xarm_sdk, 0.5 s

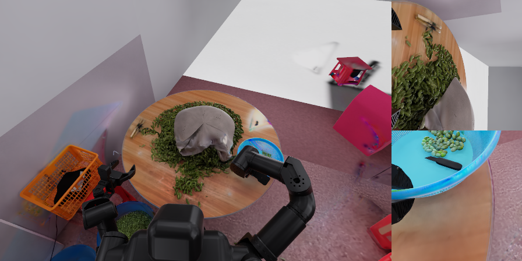R 493 -364 108, 37 -31 -87, -67 57 -49, 11. L 475 332 228, 93 -25 -25, -26 -96 -1, 94. Camera -78 -67 1147, 65 2 -76, 2 -100 -1
right.set_servo_cartesian([493.1, -363.5, 108.3, -150.9, 0.1, -130.4])
right.set_gripper_position(97)
left.set_servo_cartesian([474.9, 332.2, 228.3, -177.7, -75.3, -17.5])
left.set_gripper_position(850)

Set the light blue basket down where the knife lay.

right.set_servo_cartesian([440.4, -328.0, 110.3, -150.9, 0.0, -130.4])
right.set_gripper_position(0)
